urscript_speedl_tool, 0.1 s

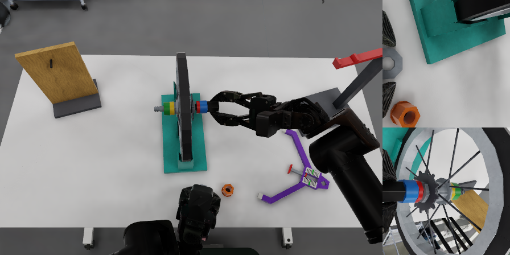R 79 700 392, -82 46 35, -4 -66 75, 28. L 54 848 194, 18 70 70, 97 0 -24, 49. Camera 861, 2 90 42, 100 -3 0

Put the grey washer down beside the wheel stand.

speedl(in_tool([0.000, 0.000, 0.000, 0.00, 0.00, 0.00]), a=5) # right
rq_move(255) # right
speedl(in_tool([0.009, -0.001, -0.016, 0.00, 0.00, 0.00]), a=5) # left
rq_move(106) # left
